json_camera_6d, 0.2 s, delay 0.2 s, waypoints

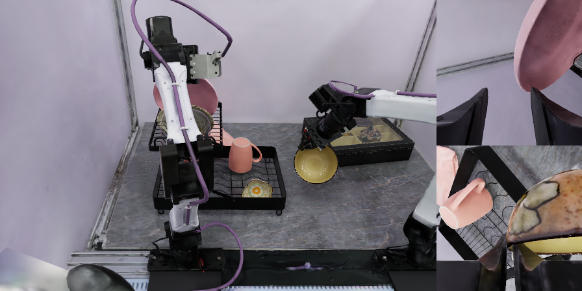R 264 2 1102, -16 36 92, 51 83 -23, 6. L -118 -213 977, 23 -15 96, 2 99 15, 43. Camera 790, 0 -83 -55
{"right": {"position": [0.264, 0.002, 1.102], "rotation": [0.847, -0.428, 0.314, 0.506, 0.831, -0.232], "gripper": 0.006}, "left": {"position": [-0.118, -0.213, 0.977], "rotation": [0.974, 0.018, -0.226, 0.017, 0.989, 0.149], "gripper": 0.043}}

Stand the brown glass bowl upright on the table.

{"right": {"position": [0.301, 0.006, 1.106], "rotation": [0.874, -0.323, 0.362, 0.450, 0.820, -0.354], "gripper": 0.000}, "left": {"position": [-0.118, -0.214, 0.977], "rotation": [0.973, 0.023, -0.228, 0.014, 0.988, 0.156], "gripper": 0.042}}
